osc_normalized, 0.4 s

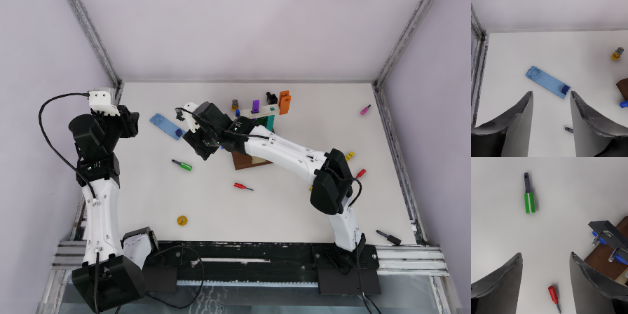R 304 147 198, 43 57 -70, 83 -56 5, 47. L 336 349 315, 98 -10 -16, -9 -99 8, 35. Camera -185 27 990, 49 1 -87, 1 -100 -1

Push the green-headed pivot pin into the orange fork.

[0.045, 0.141, -0.246, -0.044, 0.044, 0.052, -0.06, 0.000, 0.000, 0.000, 0.000, 0.000, 0.000, 0.19]
